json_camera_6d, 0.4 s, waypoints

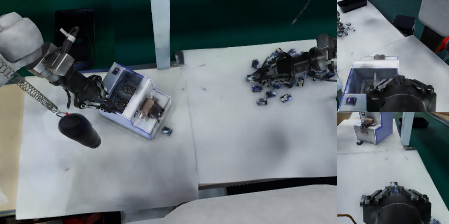R 263 -106 922, -77 20 61, -2 -96 29, 18. L -135 2 785, 57 50 66, -46 85 -25, 5. Camera 879, 0 -29 -96
{"right": {"position": [0.263, -0.106, 0.922], "rotation": [-0.642, -0.213, -0.737, -0.019, -0.956, 0.293], "gripper": 0.018}, "left": {"position": [-0.135, 0.002, 0.785], "rotation": [0.686, 0.156, -0.711, -0.457, 0.852, -0.254], "gripper": 0.005}}

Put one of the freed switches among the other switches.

{"right": {"position": [0.266, -0.106, 0.932], "rotation": [-0.637, -0.205, -0.743, -0.027, -0.958, 0.287], "gripper": 0.000}, "left": {"position": [-0.135, 0.002, 0.785], "rotation": [0.686, 0.156, -0.711, -0.457, 0.853, -0.254], "gripper": 0.000}}
